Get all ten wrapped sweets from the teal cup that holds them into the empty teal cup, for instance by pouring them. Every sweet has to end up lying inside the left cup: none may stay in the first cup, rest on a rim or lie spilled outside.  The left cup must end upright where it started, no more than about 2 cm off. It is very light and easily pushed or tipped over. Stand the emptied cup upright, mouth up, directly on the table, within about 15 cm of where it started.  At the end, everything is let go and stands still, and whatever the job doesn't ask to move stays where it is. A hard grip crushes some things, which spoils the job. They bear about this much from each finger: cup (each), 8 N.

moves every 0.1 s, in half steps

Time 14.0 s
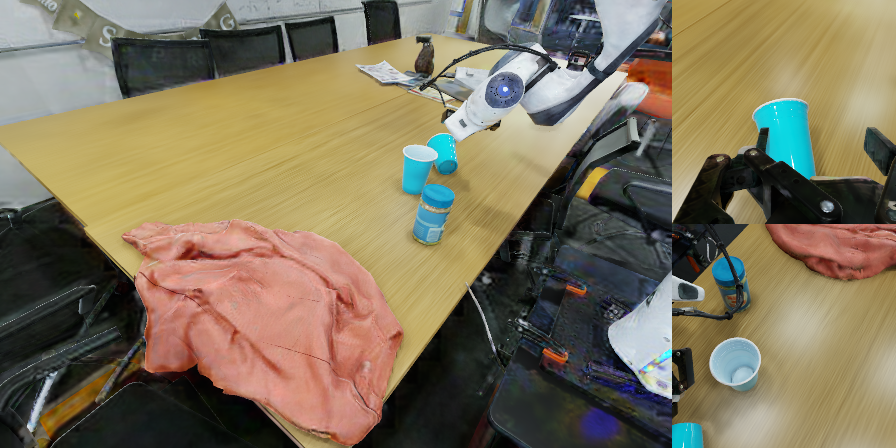C538 R604602506515554583598501481083e636487385

R494534515457518505500
R494538515457510507500
R496542518454504508500
R496544518453494510500
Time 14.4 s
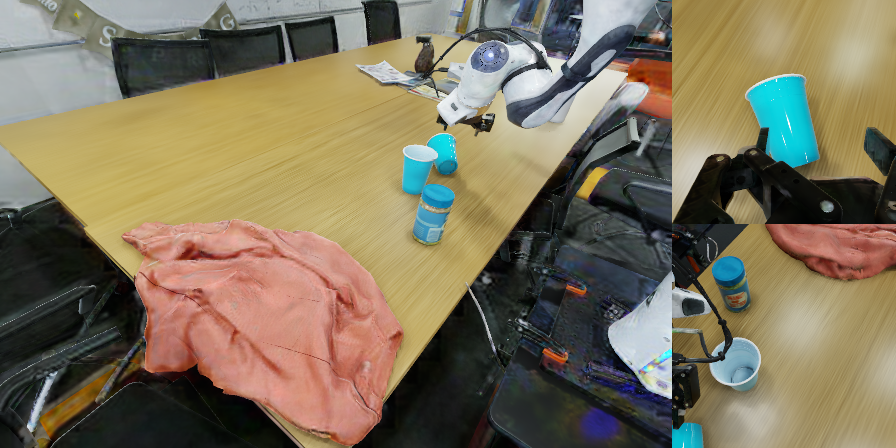C538 R603608507520575563595500470083e636489389

R494546517453486510500
R493546514456478509500
R491546514460472509500
R490534509473476505500
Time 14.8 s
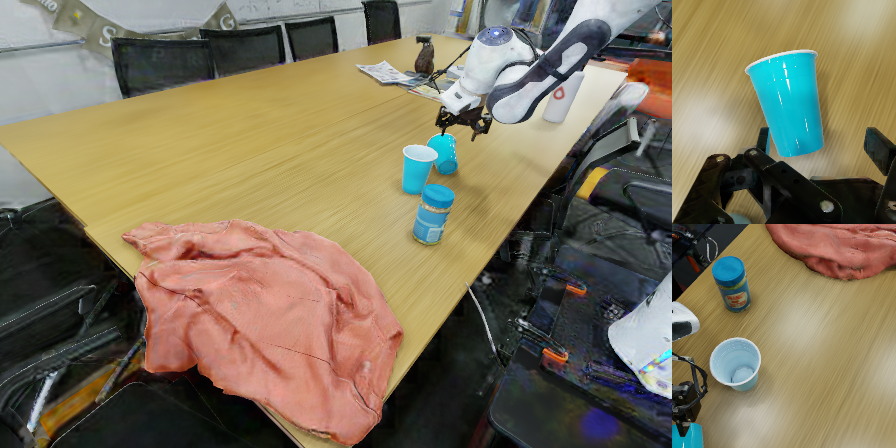C538 R602614509511588546597500477083e639492395

R491530507477476504500
R490528505478478500500
R491528501477478500500
R496524500479480499500
